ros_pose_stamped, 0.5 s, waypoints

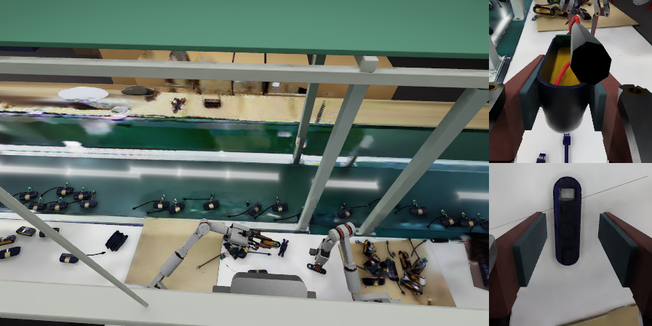R 340 -280 53, 0 0 -100, 95 -31 0, 40. L 391 -46 138, -8 -94 -34, -100 9 -1, 28. Camera -102 39 1289, 65 4 -76, 6 -100 0
right_pose: {position: {x: 0.3404, y: -0.2804, z: 0.0532}, orientation: {x: 0.809, y: 0.588, z: 0.002, w: 0.001}}
right_gripper: {position: 0.0403}
left_pose: {position: {x: 0.3914, y: -0.0455, z: 0.1380}, orientation: {x: 0.550, y: -0.606, z: 0.389, w: 0.423}}
left_gripper: {position: 0.0279}

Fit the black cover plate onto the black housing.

right_pose: {position: {x: 0.3372, y: -0.2852, z: 0.0397}, orientation: {x: 0.808, y: 0.589, z: 0.004, w: 0.001}}
right_gripper: {position: 0.0419}
left_pose: {position: {x: 0.3914, y: -0.0453, z: 0.1412}, orientation: {x: 0.550, y: -0.601, z: 0.394, w: 0.426}}
left_gripper: {position: 0.0000}
